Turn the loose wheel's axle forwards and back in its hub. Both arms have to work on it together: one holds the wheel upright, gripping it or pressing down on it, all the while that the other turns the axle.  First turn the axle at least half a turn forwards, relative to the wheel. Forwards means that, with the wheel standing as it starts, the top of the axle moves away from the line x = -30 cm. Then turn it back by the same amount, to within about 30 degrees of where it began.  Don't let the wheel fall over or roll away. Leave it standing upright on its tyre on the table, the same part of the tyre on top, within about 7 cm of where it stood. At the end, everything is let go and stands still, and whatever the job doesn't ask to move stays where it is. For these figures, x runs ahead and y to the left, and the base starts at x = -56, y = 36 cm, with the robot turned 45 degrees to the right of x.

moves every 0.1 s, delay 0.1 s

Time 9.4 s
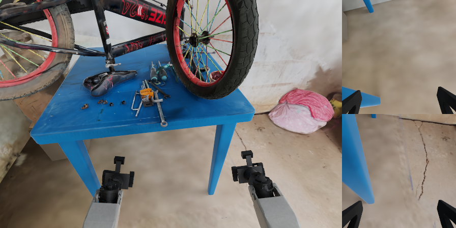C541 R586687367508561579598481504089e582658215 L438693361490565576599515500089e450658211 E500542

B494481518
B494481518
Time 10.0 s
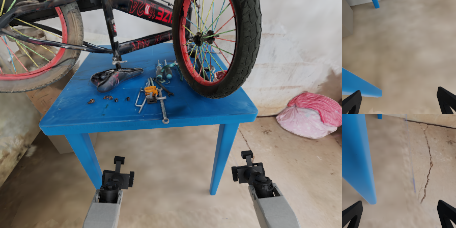C541 R584684363508561579598481504089e581654211 L436689356490565576599515500089e449655207 E500542

B494481518
B494481518
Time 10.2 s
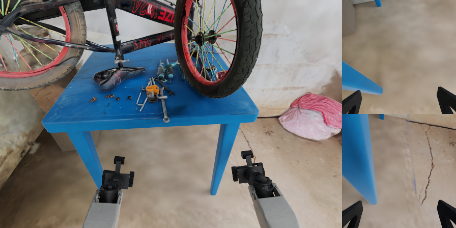C541 R586684362508561579598481505089e583655210 L438690354490565576599515501089e451655205 E500542

B494481518
B494481518
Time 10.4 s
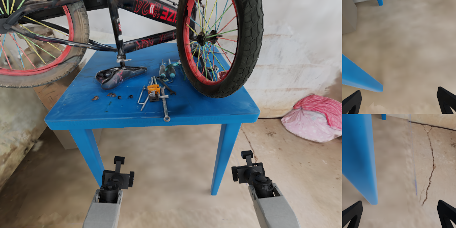C541 R584683366508561579598481504089e580654215 L436689360490565576599515500089e449654210 E500542

B494481518
B494481518
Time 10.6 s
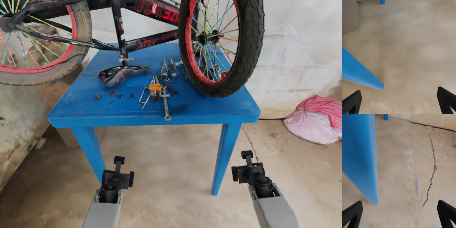C541 R588682364509561579598481504089e583653212 L440688358491565576599515500089e451653208 E500542

B494482518
B494482518
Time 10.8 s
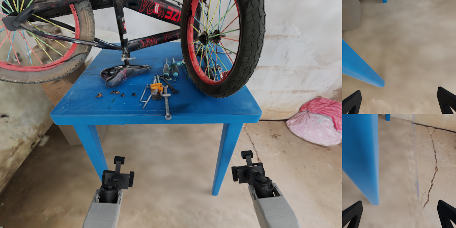C540 R584684369508561579598481505089e581655218 L436690362490565576599515501089e449655213 E500542

B495486512
B497491507
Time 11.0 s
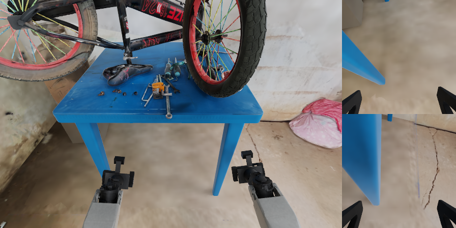C540 R584684369508561579598481505089e581655218 L436690363490565576599515500089e449655213 E500542

B498495502
hold
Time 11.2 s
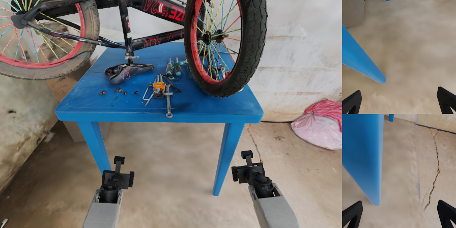C541 R589685365508561579598481505089e586656213 L441691358490565576599515501089e454656208 E500542

hold
hold
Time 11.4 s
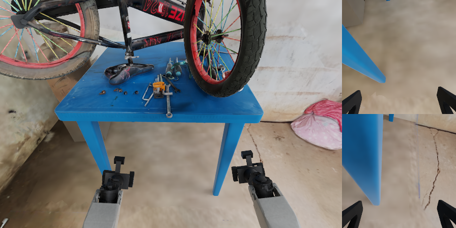C541 R588682359509561579598481503089e583652207 L440687355491565576599515499089e451652205 E500542

hold
R499493498502499500500 L510493497502503504500
R497486495503499501500 L521486494505506507500
R494476491506498502500 L536473488508512512495
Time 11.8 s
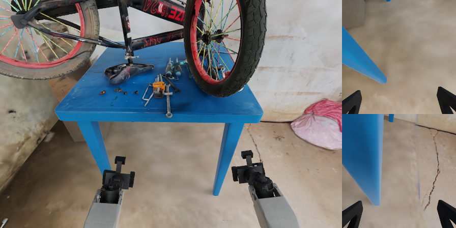C541 R588679358509559580598481503089e583652206 L444685354491562578598520496089e450652203 E500542

R492470488508496502500 L542466482510514516495
R492467486508496502500 L541459481511515519494
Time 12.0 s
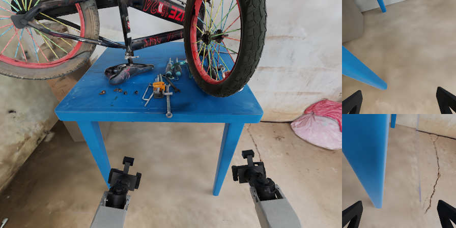C541 R585673356505555583598483505089e583652203 L454678351493556583594531487085e447652198 E500542

R494468486507497503500 L538457481511514519500
R493466488508497503500 L536454482512514519494
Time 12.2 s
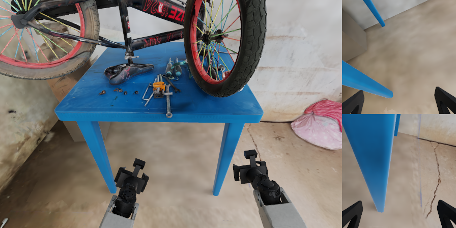C541 R584667354503551586599485506089e584652199 L463670347495549587587544480082e441650194 E500542

R492466488508497503500 L534452483512514520500
R491467487508497503500 L533450484512515521495
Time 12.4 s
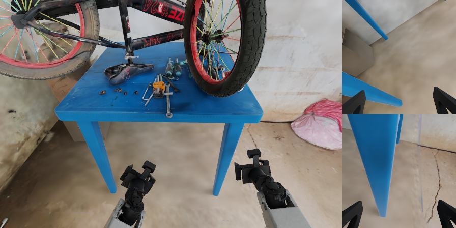C541 R583659352500546589599486507089e584652196 L471660344498540592578558476078e435648193 E500542

R492467487508497503500 L532448485512515521500
R492466488508497503500 L530446487512515522494e461487514
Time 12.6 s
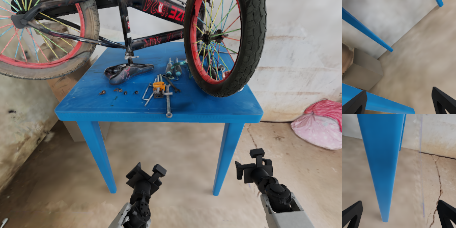C541 R581653349497540591599488508089e584651193 L479651340503533594566570473075e427646194 E500542

R492466489508498504500 L529443489513516523500e462486521
R492465489508498504500 L530443489513516522495
